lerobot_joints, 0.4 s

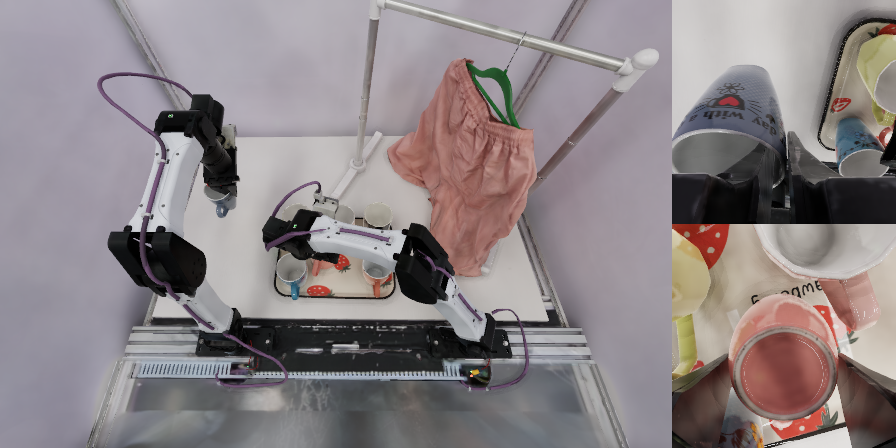R joints 67 130 114 -72 38 85, 243 78 91, 56 -21 -80, -31 -95 3, 76. L joints -1 100 107 -81 -3 -6, 335 305 238, 27 4 -96, 9 -100 -2, 9. Camera -112 16 856, 49 3 -87, 1 -100 -3
{"right_j1.pos": 66.6, "right_j2.pos": 130.4, "right_j3.pos": 114.2, "right_j4.pos": -71.9, "right_j5.pos": 37.9, "right_j6.pos": 84.7, "right_grip.pos": 92, "left_j1.pos": -1.5, "left_j2.pos": 99.9, "left_j3.pos": 106.8, "left_j4.pos": -80.8, "left_j5.pos": -3.5, "left_j6.pos": -6.1, "left_grip.pos": 11}

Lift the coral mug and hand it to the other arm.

{"right_j1.pos": 66.6, "right_j2.pos": 130.5, "right_j3.pos": 115.2, "right_j4.pos": -72.6, "right_j5.pos": 37.9, "right_j6.pos": 84.8, "right_grip.pos": 42, "left_j1.pos": -1.5, "left_j2.pos": 99.9, "left_j3.pos": 106.8, "left_j4.pos": -80.8, "left_j5.pos": -3.5, "left_j6.pos": -6.1, "left_grip.pos": 0}
